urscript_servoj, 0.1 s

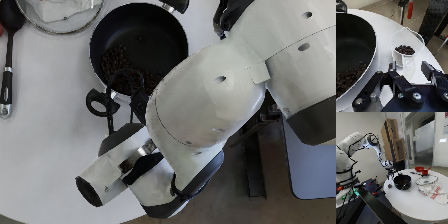R joints 17 56 0 -101 -18 107 -9, 404 53 85, -60 -50 -62, -65 76 0, 56. Camera 459 232 1080, -2 -18 -98, -100 9 0
servoj([0.3043, 0.9771, 0.0030, -1.7542, -0.3164, 1.8608, -0.1511])
rq_move(93)

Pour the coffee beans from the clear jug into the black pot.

servoj([0.2975, 0.9711, 0.0029, -1.7847, -0.3147, 1.9112, -0.1414])
rq_move(92)
